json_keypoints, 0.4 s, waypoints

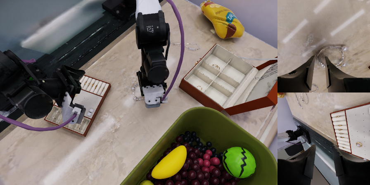R 211 -154 125, 20 74 -64, -5 -64 -76, 39. L 369 5 23, 25 -22 -94, -65 -76 0, 24. Camera 543 -255 622, -30 34 -89, 75 66 0
{"right": {"points": [186.6, -242.6, 201.9, 212.2, -134.7, 147.5, 209.3, -172.5, 102.8]}, "left": {"points": [338.4, 31.1, 136.2, 354.0, -12.2, 23.2, 383.0, 21.4, 23.1]}}

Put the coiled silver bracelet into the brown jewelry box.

{"right": {"points": [186.5, -242.6, 201.7, 212.0, -134.4, 147.6, 209.0, -172.7, 102.2]}, "left": {"points": [335.9, 38.4, 123.8, 350.3, -3.1, 10.0, 378.9, 29.8, 10.0]}}
